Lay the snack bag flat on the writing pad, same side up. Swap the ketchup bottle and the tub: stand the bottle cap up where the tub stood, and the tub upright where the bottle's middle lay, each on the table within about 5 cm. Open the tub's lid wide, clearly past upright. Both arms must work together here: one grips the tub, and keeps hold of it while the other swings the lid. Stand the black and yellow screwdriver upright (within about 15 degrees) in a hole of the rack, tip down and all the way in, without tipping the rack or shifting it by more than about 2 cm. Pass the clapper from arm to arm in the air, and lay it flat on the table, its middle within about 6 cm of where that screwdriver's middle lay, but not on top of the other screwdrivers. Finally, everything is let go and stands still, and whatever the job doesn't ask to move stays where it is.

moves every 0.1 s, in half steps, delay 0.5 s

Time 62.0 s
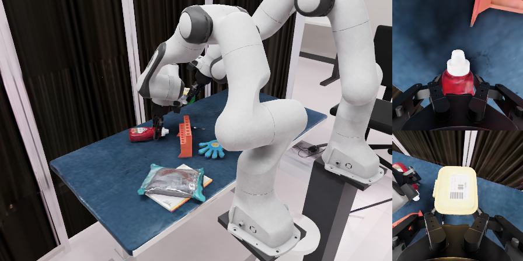C530 R494647589459588522549501587065e602531526 L452679555476597493523499403062e514544480

R616490493497528494490 L521442518524492473490
R613500493499526496490 L523458525524494473490
R610502494500526497490 L523464528524494473490
R578500492500518497490 L513474524518496481490
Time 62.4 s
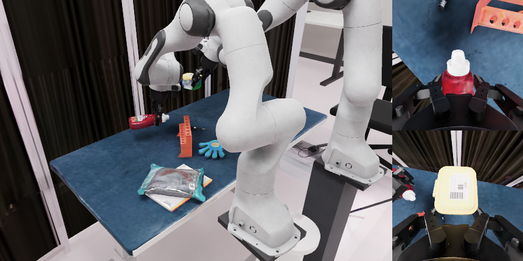C530 R506632590463589528561501579065e613524519 L454660558488599502527506404062e514537473

R576500494501516499490 L512474525518494481490
R579500497503518500490 L513474527520492480490
R593504502503522500490 L516470532522492474490
R575502504503516500490 L507474527518494481490
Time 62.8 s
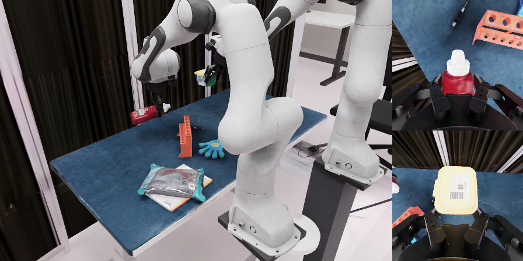C530 R520631590469590531571500570065e622520516 L457655560500599512532511406062e513534467

R579500505503518500490 L507476530518494481490
R583498506504520501490 L509476534520494480490
R593500508504522501490 L514474539522492474490
R572498507504516501490 L506478534518494481490
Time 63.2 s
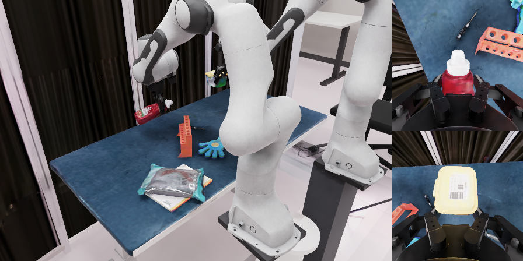C530 R531633589472590534578500563065e629519514 L461653562511597520537515408062e512533465

R576494505506516500490 L503480537517494480490
R579492505507520501490 L505480541520494477490
R592492506507524501490 L509480548521492473490
R574492505506518500490 L500486542517494480490
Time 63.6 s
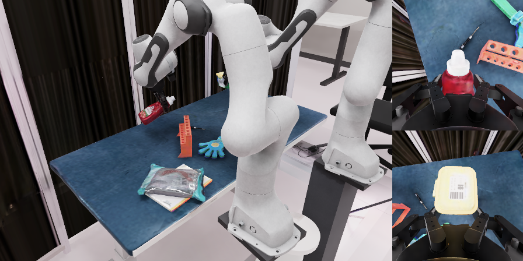C530 R545634590476590537585500553065e636517511 L465650565522593529543517411062e510533464

R547490504504510499490 L502488549520492474490
R521490501 L508490558525490466490
R507490504 L516490566529488459490
R503492506 L516490569531488455490
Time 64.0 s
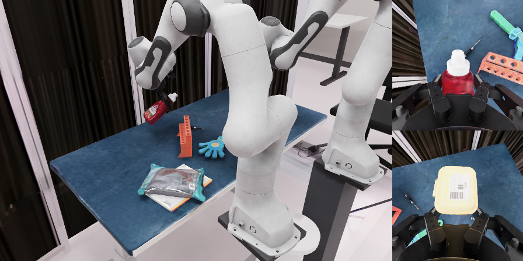C530 R554635590479589540590501544065e641517509 L468648567530589535547518413062e509533463

R504494507 L516490572531488452490
R506494508 L515490573531490452490
R503494508 L515490573529490450490
R501496507 L512490573531490449490
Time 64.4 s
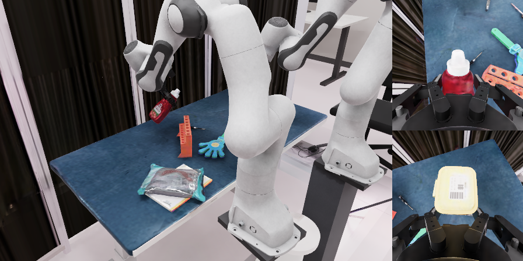C530 R560634590480589541591502540065e645517506 L473646570541580543553517417062e506534462

R499498504 L512490573529490447490
R497498503 L510490572529490447490
R497500503 L509496571529490447490
R497500503 L509502571529490447490
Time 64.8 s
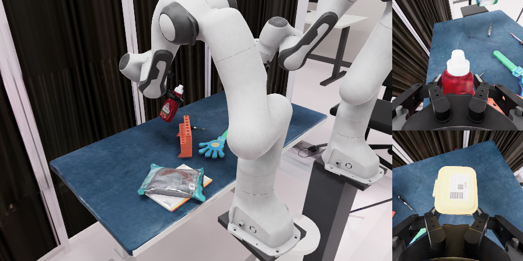C530 R560634590481589542591500540065e646517505 L480645577558560555561512422062e499539463

R497500503 L500520559525492457490
L490534550520494469490
L482540541514494477490
L479532536513494484490
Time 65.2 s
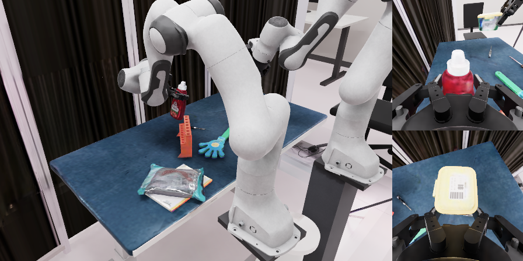C530 R561633590481589543591500541065e646517505 L485643583568540561565505424062e492545464

L476524533510494490490
L478520528510494493490
L479518527508494494490
L479520524507494496490
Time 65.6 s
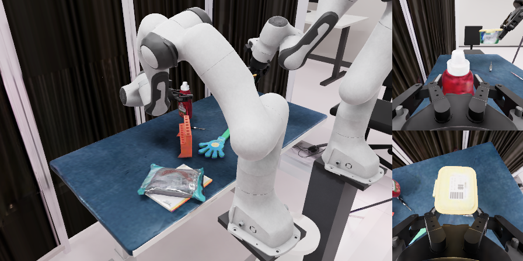C530 R560633590481588543591500540065e646517505 L489647587573524564566500425062e486554466

L480522523506494494490
L480524523506494494490
L480522523506494497490
L480518523506494497490
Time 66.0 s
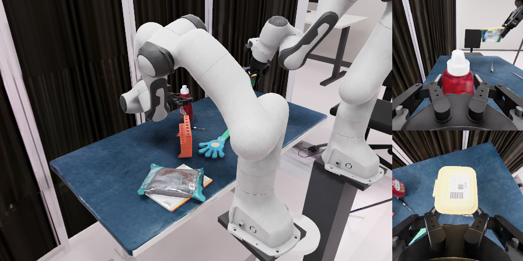C530 R560633590481588543591500540065e646517505 L488651588573521565566499425062e484558467

L480514523506494497490
L480510523506494497490
L480510523506494497490
L482510521504494499490
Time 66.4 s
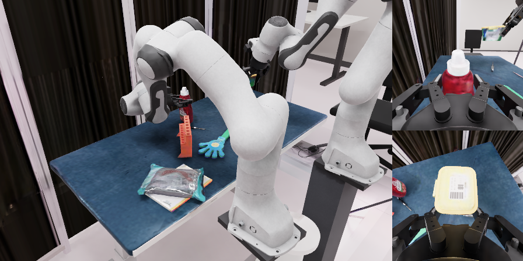C530 R560633590482588543591500540065e646517505 L488653588573520565567499425062e483560468

L485510519
L489508514
L496506510
L500502506
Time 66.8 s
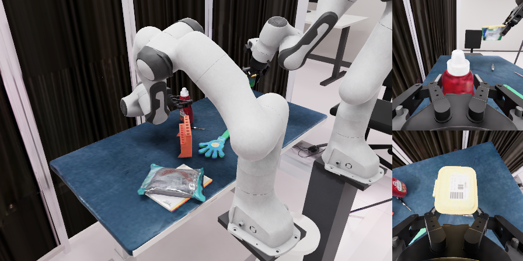C530 R560633591482589543591499540065e645517505 L488653589573519566567499426062e482561468

hold
hold
hold
L499500496
